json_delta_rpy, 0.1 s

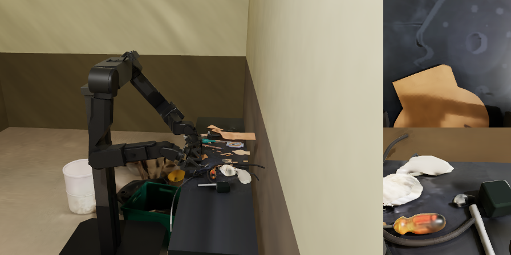R 441 -241 90, 93 -2 -38, -1 -100 3, 99. L 428 9 14, 36 0 -93, 2 -100 1, 90. Camera 539 -1710 803, -8 94 -34, 100 9 0

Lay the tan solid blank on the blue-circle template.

{"left": {"position": {"x": 0.3, "y": 0.2, "z": 1.1}, "rotation": {"roll": -0.1, "pitch": -0.3, "yaw": 0.1}, "grip": 0.80}}
